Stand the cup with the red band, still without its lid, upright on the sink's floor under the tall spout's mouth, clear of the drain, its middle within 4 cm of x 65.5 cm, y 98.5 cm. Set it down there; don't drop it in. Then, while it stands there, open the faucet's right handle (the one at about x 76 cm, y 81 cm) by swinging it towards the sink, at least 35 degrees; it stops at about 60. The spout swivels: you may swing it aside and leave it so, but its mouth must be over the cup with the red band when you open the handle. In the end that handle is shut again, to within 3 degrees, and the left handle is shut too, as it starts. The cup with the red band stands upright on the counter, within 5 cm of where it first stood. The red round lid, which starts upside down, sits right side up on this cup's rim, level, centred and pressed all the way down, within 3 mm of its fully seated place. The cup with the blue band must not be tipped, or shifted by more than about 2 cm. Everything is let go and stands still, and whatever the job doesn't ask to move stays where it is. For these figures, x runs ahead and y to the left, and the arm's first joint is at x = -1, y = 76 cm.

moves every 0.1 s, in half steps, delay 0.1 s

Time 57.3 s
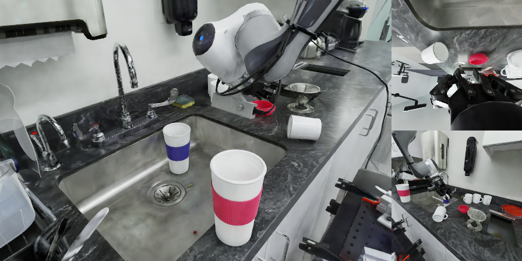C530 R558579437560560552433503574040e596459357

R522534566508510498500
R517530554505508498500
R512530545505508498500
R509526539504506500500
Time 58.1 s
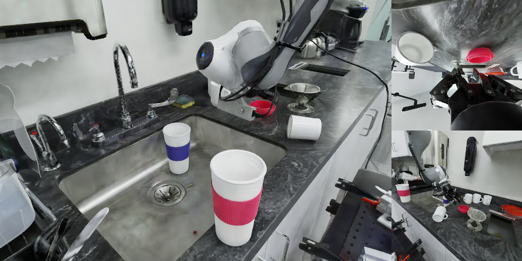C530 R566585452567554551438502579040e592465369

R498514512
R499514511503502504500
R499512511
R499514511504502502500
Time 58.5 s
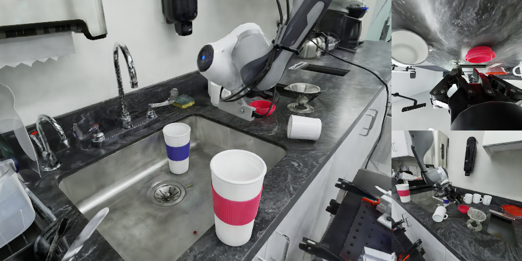C530 R567586455568552551439502580040e591467371

R494512506
R493512501
R491510495
R490508493
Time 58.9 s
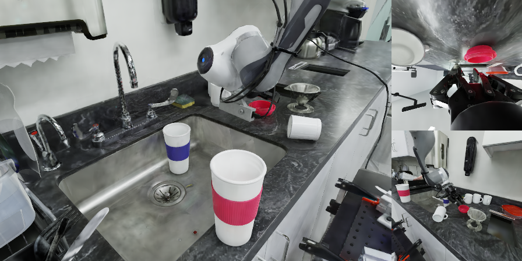C530 R568587457569551551440501580040e591468372

R490506493
R490506493
R490506493
R490506493
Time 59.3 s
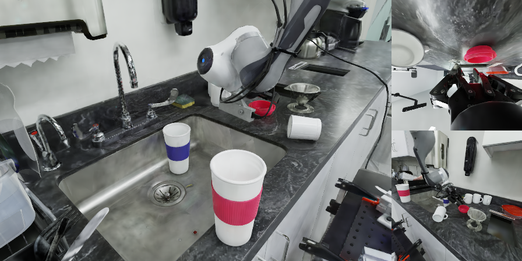C530 R567587457569551551440501580040e590468372

R492506494
R496506495
R499504497
R501504498
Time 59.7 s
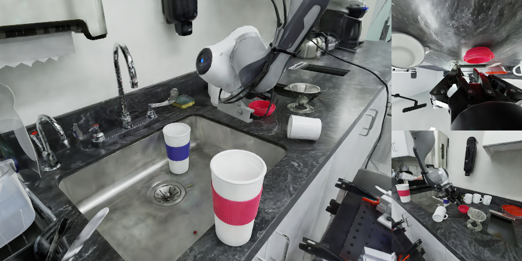C530 R566587456568552551440500580040e590468372

R501502498
R504502497
R504502497
R504500497
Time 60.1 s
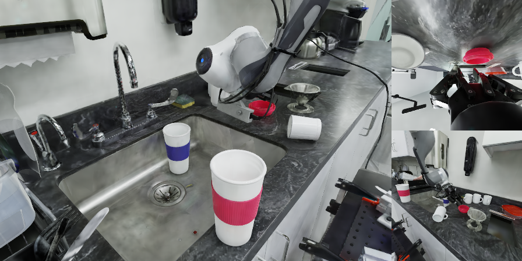C530 R566588456568552551440500580040e590468372

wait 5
R507514504
R511526508
R514536512
R510530515
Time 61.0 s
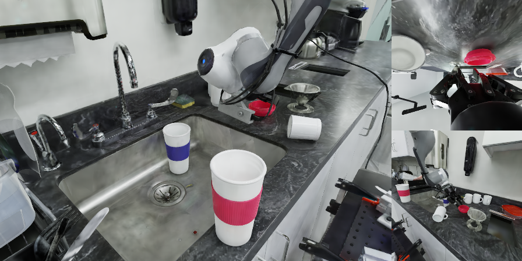C530 R568590456568553550440500580040e591469373

R509530516
R507528517
R506526519
R506524519
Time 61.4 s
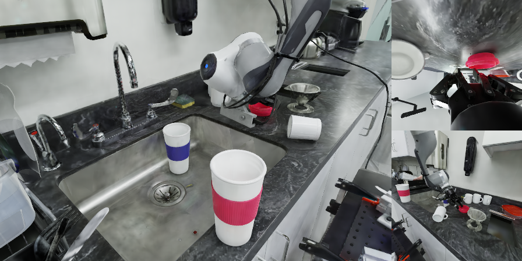C530 R569593456568553550440500580040e590470375

R506522519
R504520518
R503520520
R501518519
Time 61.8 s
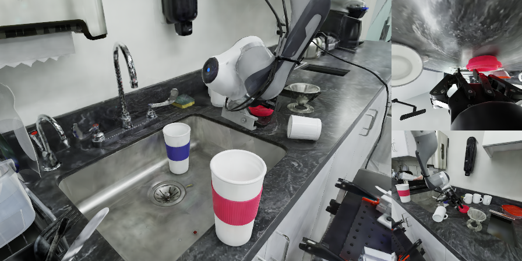C530 R570596457568553550440500580040e590471376

R501516519
R500512518501498498460
R498508517501498498460
R498506517503498499462
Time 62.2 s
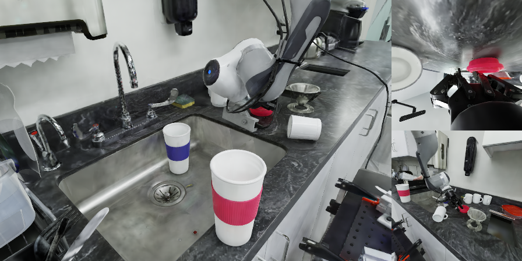C530 R571596457568553550440500580024e590471376

R499508515501500498471
R500508513501500498480
R498508512501500498483
R498508512501500498483
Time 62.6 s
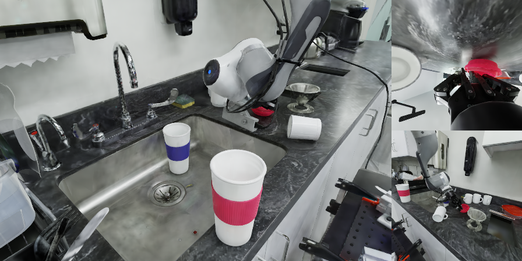C530 R571596458568553551440500580017e590471376

R498508512501500498483
R499508511
R499508506
R499508506
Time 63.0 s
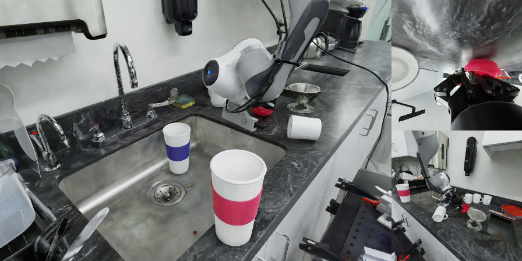C530 R570596458568553551440500580017e589472377

R500508504
R500508504
R500508504
R500508504
R500508504
R500508504
R500508504
R500508504
R500508504
R500508504
R500508504
R500508504
R500508504
R500508504
R488472510
R477436517
R453406525
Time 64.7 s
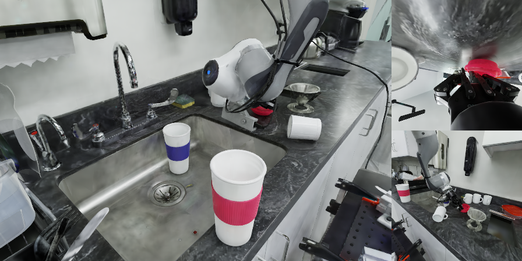C530 R569595460568553551440499580017e589472377

R435384524
R452400506466478475490
R469428486435454452490
R490456472411438433490
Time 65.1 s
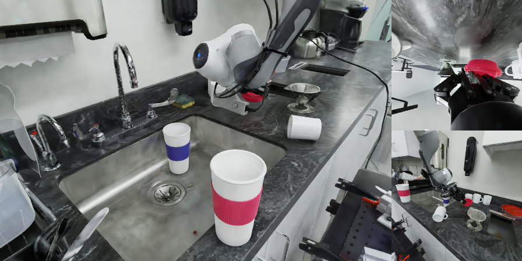C530 R561584467566553554429519568016e589471376

R503470468403430423490
R507474470397428421490
R507474470394426419490
R506474472394424419490
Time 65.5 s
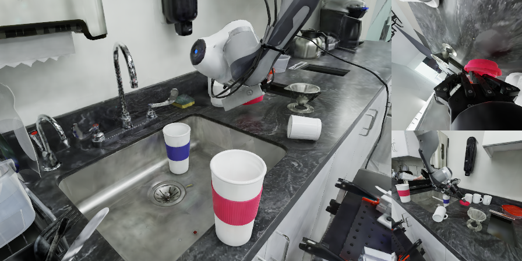C530 R561584467566553553430570517016e590471376

R506474472393424416490
R505474473391422415490
R505476473391420415490
R504476475389420414490
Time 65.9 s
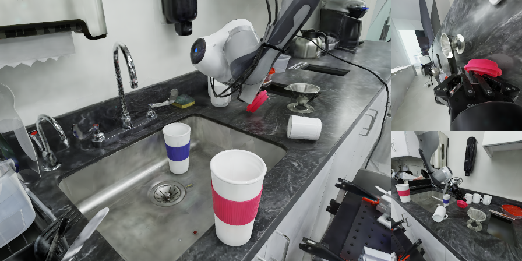C530 R561584466566553553462584462016e590471376

R503476477389418414490
R503478477389418414490
R502478479390416412490
R504476480390416412490
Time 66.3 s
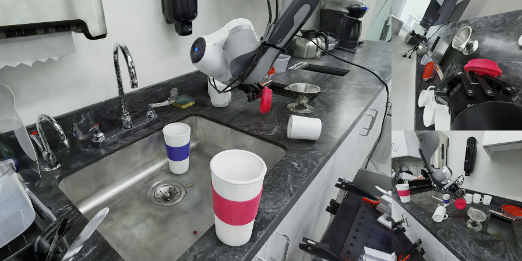C530 R561584465566554552518555419016e591471377

R503476481392416413490
R508498489424440435490
R511516492456466454490e487512507
R513526493483484473490e483518511
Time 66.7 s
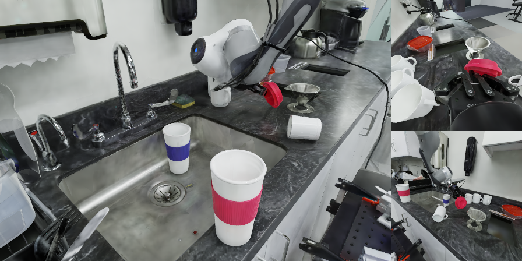C530 R563586465567553551558505419016e590472379

R512528495494494481490
R506520497500496487490
R504508497503498490490
R502498496505500491490
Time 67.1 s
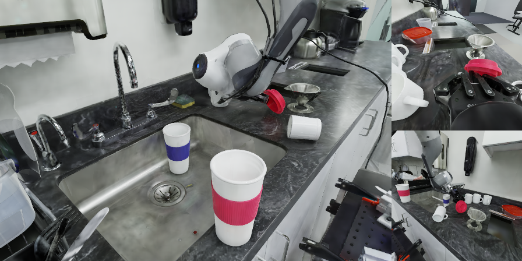C530 R565594466569551552561499421016e588476381

R498492495506502494490
R498490495507502495490
R498494495507502495490
R498500495506502497490
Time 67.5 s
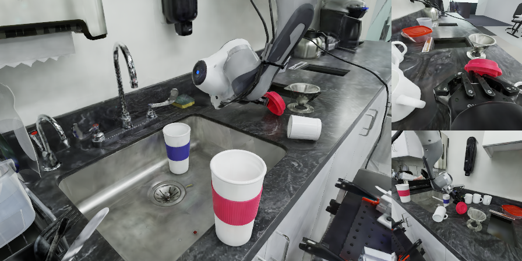C530 R565595466570549553561498421016e587477382

R500504496505502498490
R500504496
R500504496
R500504496504504502490
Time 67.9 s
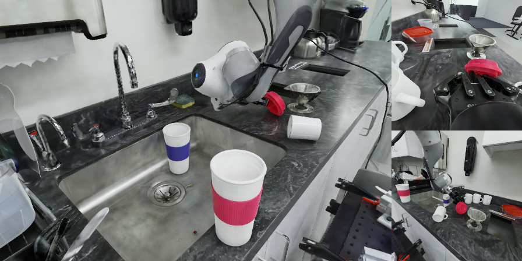C530 R564595466570547553561498421016e587478383

R500504496504504502490
R500504496504504502490
R500504496504504502490
R501504494
R501504494
R501504494
R501504494
R501504494
R501504494
R501504494
R501504494504504502540
R501504494504504502540
R501504494504504502540
R498498495504502502537
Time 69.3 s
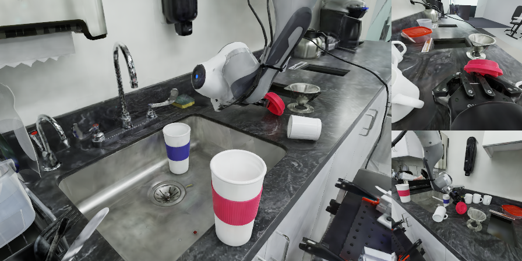C530 R565597466571547552560499420037e586479383

R495486497502500501529
R494480499503498499520
R495480497503498499511
R498484495
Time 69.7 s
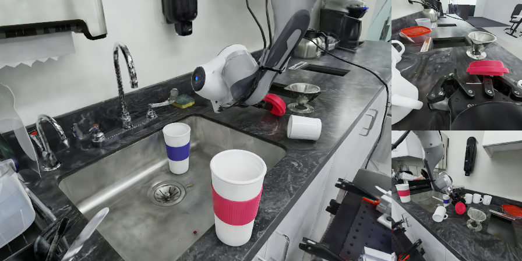C530 R564597466570548553560500420062e586479384

R501486494
R504488493
R506492494
R506496492
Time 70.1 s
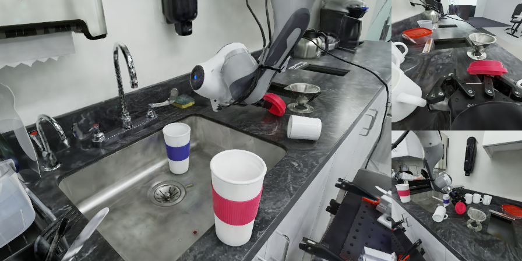C530 R564595466570547553560501420062e586479383

R506498494
R505500496
hold
R482508486495500504500
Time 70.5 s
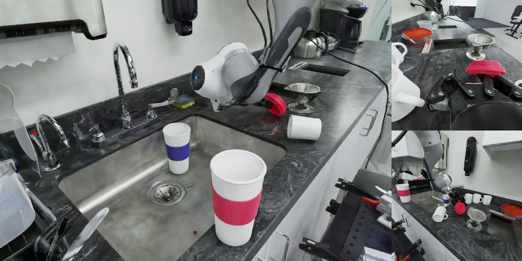C530 R565595465571546553560500420062e586478382

R461516470493500510500
R443522458489502512500
R437526448488504514500
R433524447489504512500
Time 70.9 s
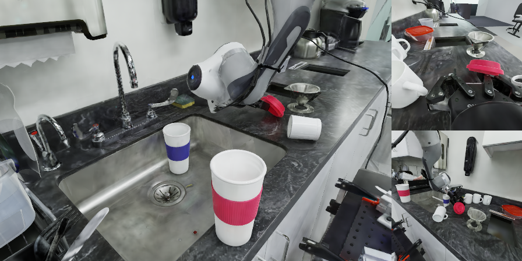C530 R559596461568550553562500421062e585478382

R430522449493504510500
R432520453492506511500
R438518454491508513500
R460518465482508522500
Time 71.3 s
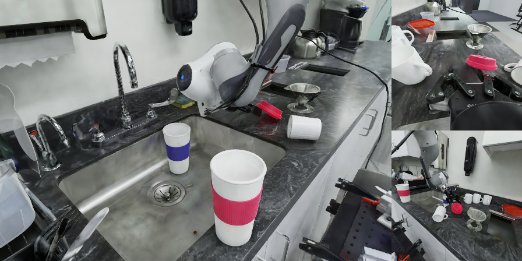C530 R549597453565554553563500422062e584477380

R478516473474508532500
R491516479467506541500
R500510482463504544500
R507502479462502546522
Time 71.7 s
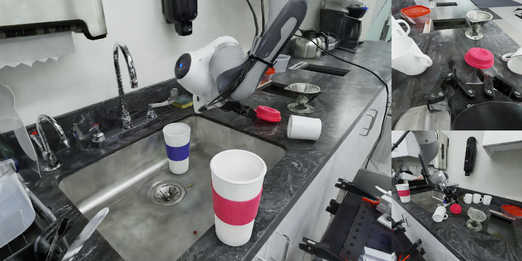C530 R546600449557569544560501420062e588474379

R507500474462500546522
R504500471462500546520
R500498470464500547511
R497498471464500547500
